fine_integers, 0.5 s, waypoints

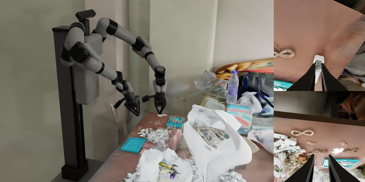R 351 -90 75, 42 5 -91, -11 99 0, 21. L 434 76 27, 0 1 -100, -35 94 1, 9. Camera 927 -1648 819, -33 88 -34, 94 35 0
35121,-8981,7511,-1421,27060,336,2080,43380,7595,2715,5601,-30912,-91,886

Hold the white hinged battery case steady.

35119,-8999,7498,-1406,27073,321,2200,43282,7592,2690,5592,-30821,-109,2998
